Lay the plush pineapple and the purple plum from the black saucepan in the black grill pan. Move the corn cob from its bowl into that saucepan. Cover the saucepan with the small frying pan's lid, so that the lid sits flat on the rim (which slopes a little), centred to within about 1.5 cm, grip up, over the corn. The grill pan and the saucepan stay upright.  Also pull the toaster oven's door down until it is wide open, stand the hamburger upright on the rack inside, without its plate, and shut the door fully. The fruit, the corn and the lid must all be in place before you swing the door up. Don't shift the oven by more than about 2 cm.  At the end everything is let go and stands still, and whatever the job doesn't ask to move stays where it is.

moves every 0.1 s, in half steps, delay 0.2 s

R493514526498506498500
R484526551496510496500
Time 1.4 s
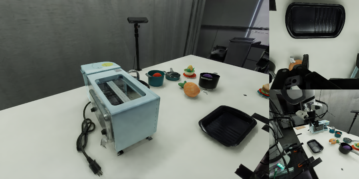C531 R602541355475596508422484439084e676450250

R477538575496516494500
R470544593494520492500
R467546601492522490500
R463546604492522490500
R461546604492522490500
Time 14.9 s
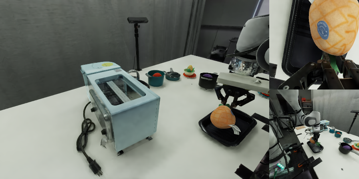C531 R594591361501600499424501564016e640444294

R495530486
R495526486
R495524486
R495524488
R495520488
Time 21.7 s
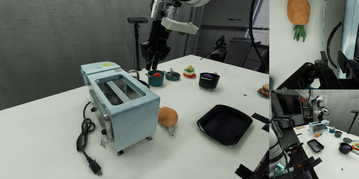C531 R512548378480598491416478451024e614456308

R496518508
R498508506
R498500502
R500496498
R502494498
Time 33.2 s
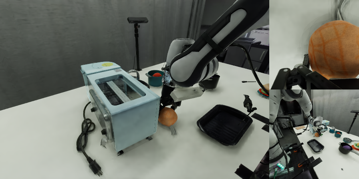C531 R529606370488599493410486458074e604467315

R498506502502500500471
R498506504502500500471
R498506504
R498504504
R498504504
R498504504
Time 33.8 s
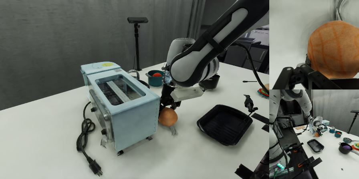C531 R529606370488599494410486458074e605466314

R500488504
R502470504
R506444506
R510420506
R530392497
R551374482
R565380471
R570392463494502496490
R556424466494502496490
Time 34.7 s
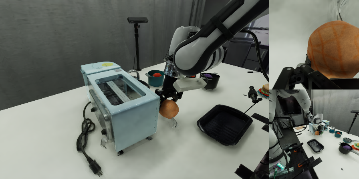C531 R532593372486599496411486458074e610460311

R541452472494500496490
R527474481
R519484487
R514486491
R510484492
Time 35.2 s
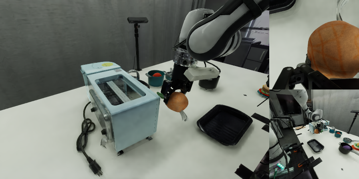C531 R537585369486599496410486458074e618454305

R508484494
R506486496
R502490500
R500496500
hold
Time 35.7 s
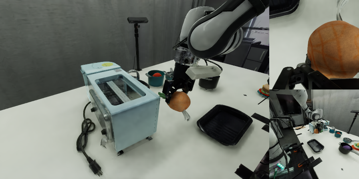C531 R539583368488599494410486458074e619453305

R498504500
R498504500
R498504500
R498504500
R498504500
R498504500
R498504500
R498504500
R498504502
R498504502
R498504502
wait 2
R496500502
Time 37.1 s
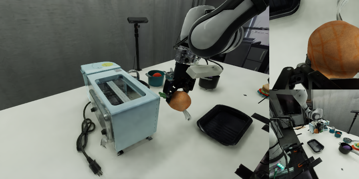C531 R539583368488599493410486458074e619453305

R496498502
R496498502
R512500497502512500490
R528500493502522498490
R553502484502536496490
R573500477502544496490
R587494472502550496490
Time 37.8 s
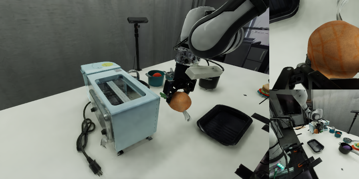C531 R541585367489599494407488466074e620452304

R594488466502552496490
R594484462502554496490
R592484458502554496490
R592486458502554496490
R592486458502554496490
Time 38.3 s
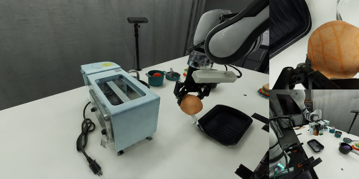C531 R555586364493600496400493499074e625449300

R592488458502554496490
R590488460502556496490
R588488460502556498490
R588488460502554498490
R588496460502554498490
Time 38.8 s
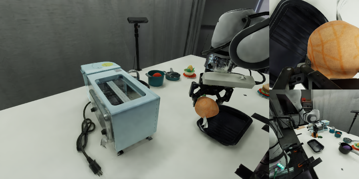C531 R571587359498600498406499533074e634445295

R588504462504554498490
R569532471504542500490
R551558476502530502490
R531556483502518502490
R518562493502510502490
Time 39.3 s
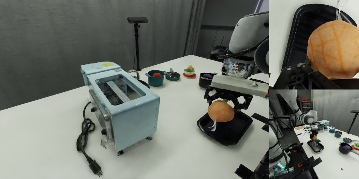C531 R584590354501600499419501559074e638444292

R508566498500506502490
R504564502
R502560502
R500542502
R496524504
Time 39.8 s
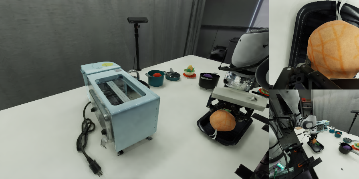C531 R587601352501600500423501563074e633446297

R494508506500496502514
R494500508502496504510
R494498506502496504510
R496500506
hold
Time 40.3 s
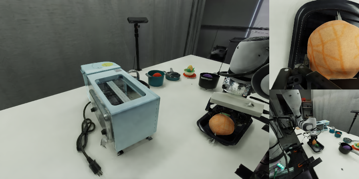C531 R587604352501600500423501564084e630447300

hold
hold
hold
hold
hold
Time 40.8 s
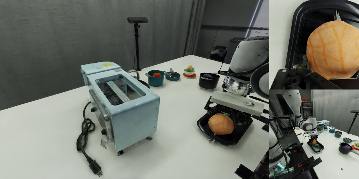C531 R586604353500600500422500562084e630447300

hold
R504482504
R510462510
R513442515
R515424515
R516398509
R516378503
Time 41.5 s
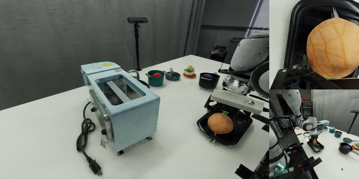C531 R587601355499600501422499563084e633446297

R518378499
R520384497
R524416497
R524448497498506496500
R524472497498506494500
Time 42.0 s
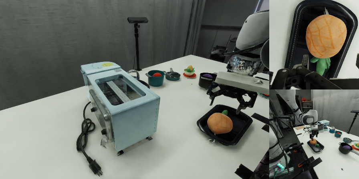C531 R586584356497600500420498560084e644442289

R524486497498506492500
R524490497498506492500
R522488497498506492500
R518488499500504494500
R510486500
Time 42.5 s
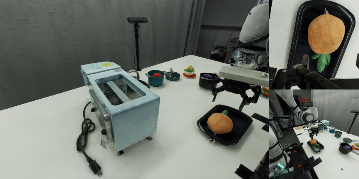C531 R588582356499600500421499561084e647442286

R504490500
R500494498
hold
R498502498
R498504498
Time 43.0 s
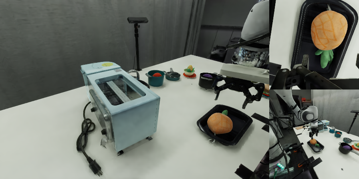C531 R589580356500600500422500562084e649442285

R500504498
R500504500
R500504500
R500504500
R500504500
R500504500
R500504500
R500504500
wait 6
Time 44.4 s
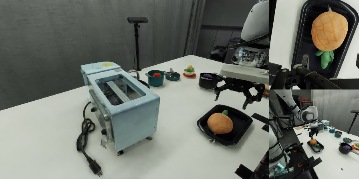C531 R589580355501600500422501562084e649442285

hold
R471484511500490504495
R445466518502478506495
R409444528500462508488
R380428533498452510492
R378430531496450508486
R387440527496452508493
R399450525494456506495
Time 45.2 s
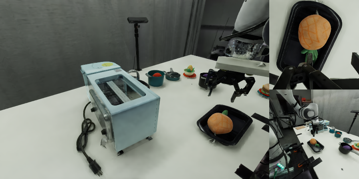C531 R576571360496600503412495546069e647442286

R429470515494468504500
R429472517494468504492
R423470517494466504492
R413466518494462504494
R403464520496458506493
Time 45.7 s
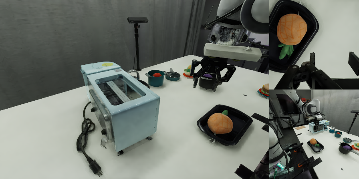C531 R562564365492600502404492527055e641443289

R399466521496456506493
R403472522494458506495
R401474524494458506494
R399476525494456506493
R403480524496458504494
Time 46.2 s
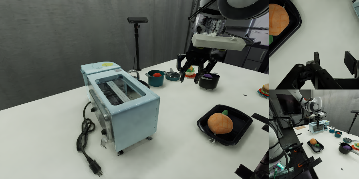C531 R546558369488599500401488504048e634445293

R399482523496456506493
R395484525496456506493
R401486524496458506495
R403486524496458506494
R411488522496462506493
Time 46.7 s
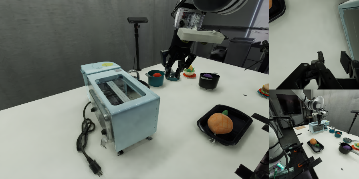C531 R530554373485599497403484481035e624449299

R419488520496464506494
R429490519496470504500
R447492514496476504500
R455492512496480504500
R462490508494482504500
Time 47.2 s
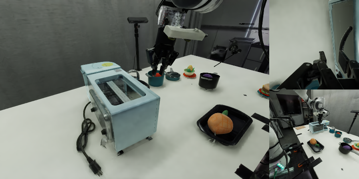C531 R518553377483598494409482464028e616454305

R466490506494482502500
R468490505494484502500
R470490503496484502500
R470492503496484504500
R470492503496484504500
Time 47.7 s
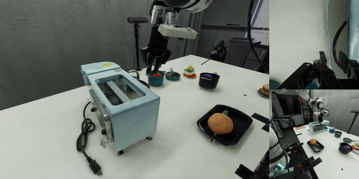C531 R513553379483598493411481457028e612457307

R476492501496488502500
R482492499496490502500
R488494497496492502500
R490494496496492502500
R492494494494492502500
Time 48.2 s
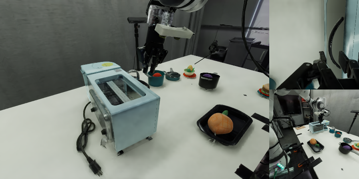C531 R510552380482598492413481454028e611459309

R492492494494494502500
R492494496496494502500
R494496498
hold
hold
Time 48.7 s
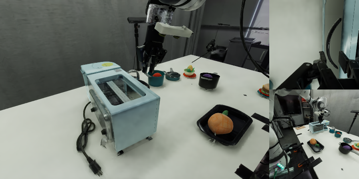C531 R509551379482598490415479452028e610459309

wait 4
R500518498
R498538498
R498536498
R496540498
R494536500
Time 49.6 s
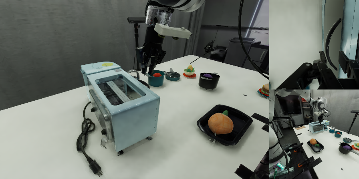C531 R509554378483598488415479452028e609460310

R492534502
R492534502
R492534502
R494530500
R494528500504502504500
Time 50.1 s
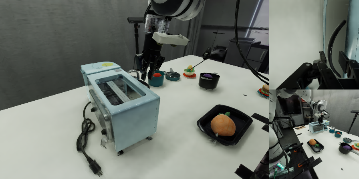C531 R508560378484598487415479452028e607462311

R496524500504502504500
R496524500506502504500
R496524500506502502500
R498520500506500502500
R498514500
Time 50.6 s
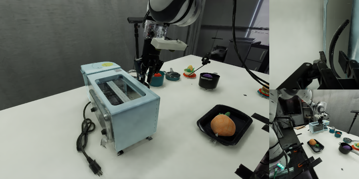C531 R507564378483598487415479452028e606464312

R498510502506502504500
R500506502506502504500
R500506502506502504500
R502504498
R502500496
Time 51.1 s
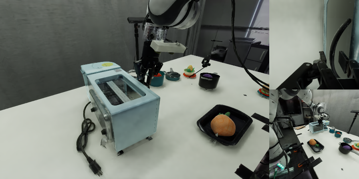C531 R507566378482598488415479452028e606464312

R504496494
R504492494
R504492494
R504492496
R504496498
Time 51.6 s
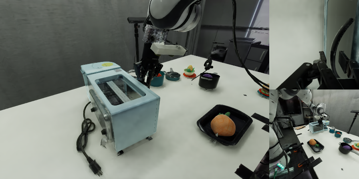C531 R507566378482598490415479452028e606464312

hold
hold
R500504504
R500502504
R498502504
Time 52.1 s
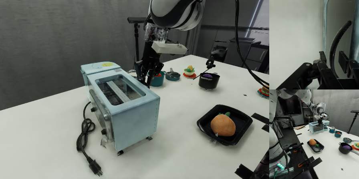C531 R507566377482598490415479452028e607463311

R498502504
R498502502
R498502502
R496502502
R496502502
R496502502
R498502502
R498502502
R498502502
R510506508
R521510517498500502500
R533514524
R543520526496498506500
R549522526496498508500
R553524526494500510500
R555522525493500514500
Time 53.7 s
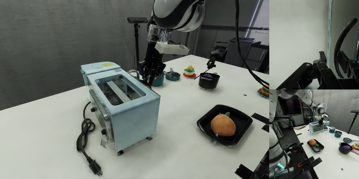C531 R511568381480597488415477452028e608463313

R555520521491500516500
R553520516491498516500
R551518512491498516500
R546518508493498514500
R542520506493498514500
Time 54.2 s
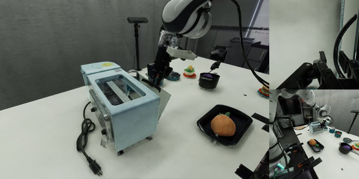C531 R521574388472595484417468454028e611463316

R538524504493498512500
R536528504493498512500
R532534505495498512500
R528538507495498512500
R524544505495498512500
